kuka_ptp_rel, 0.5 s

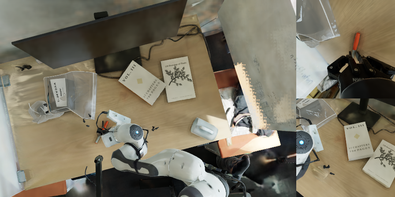R joints -10 73 44 -95 -20 166 -132, 567 442 22, 0 61 -80, -43 -72 -55, 24. Camera 617 168 1408, 9 0 -100, -11 -99 -1

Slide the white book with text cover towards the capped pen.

PTP_REL {A1 -1.38, A2 -14.30, A3 -3.65, A4 -5.97, A5 -10.07, A6 -8.31, A7 -2.84}
GRIP(68.9)
